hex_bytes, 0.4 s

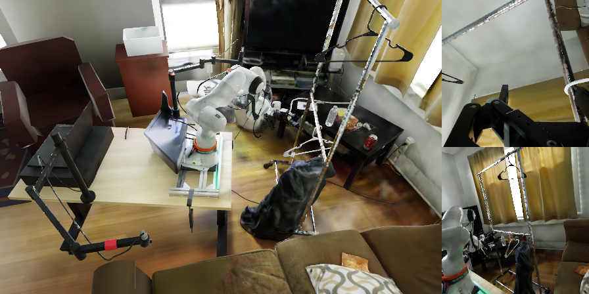R 485 1107 1384, 61 -29 -74, 48 88 6, 80. Camera 1560, 0 70 72, 100 0 0

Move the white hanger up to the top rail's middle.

8EA9F07227A97127F30D3
